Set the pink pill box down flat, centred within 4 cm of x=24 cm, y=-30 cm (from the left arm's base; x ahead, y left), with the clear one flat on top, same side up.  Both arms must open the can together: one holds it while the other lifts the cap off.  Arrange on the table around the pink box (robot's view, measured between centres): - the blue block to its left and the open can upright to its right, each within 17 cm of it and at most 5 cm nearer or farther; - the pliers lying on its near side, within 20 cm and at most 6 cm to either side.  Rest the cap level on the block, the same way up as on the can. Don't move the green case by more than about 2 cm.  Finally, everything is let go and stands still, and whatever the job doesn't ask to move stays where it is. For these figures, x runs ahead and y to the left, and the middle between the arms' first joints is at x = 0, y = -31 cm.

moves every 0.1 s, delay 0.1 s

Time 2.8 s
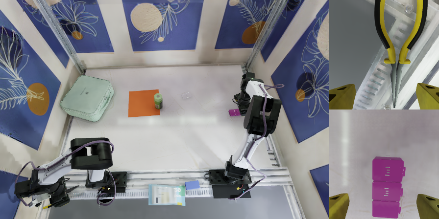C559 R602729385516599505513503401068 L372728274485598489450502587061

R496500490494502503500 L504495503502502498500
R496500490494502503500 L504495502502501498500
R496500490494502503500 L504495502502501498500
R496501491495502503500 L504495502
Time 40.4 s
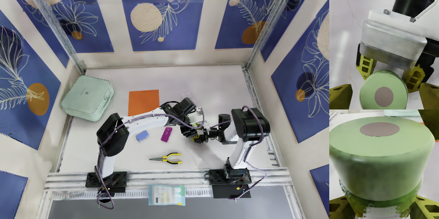C559 R525730350404523516517502598050 L529715351555583509519499402066

L500501501500500500486
L500501501500500500486
L499502501500500500486
L499501500500500500486
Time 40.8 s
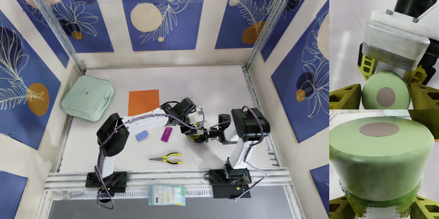C559 R525730350404523516517502598050 L529715351554583511519500402047

L499501499499500500486
L499501499499500500493
L499501499499500500493
R500503500 L499497499499500500493
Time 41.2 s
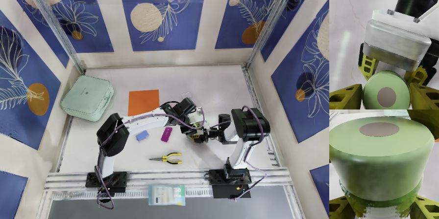C559 R525730350404523516517502598050 L529715352554583511520500402046

R500505500 L498492499
R500508500 L498484499
R500510500 L497477499
R500511500 L496470499
R501513499497502498490 L495464499
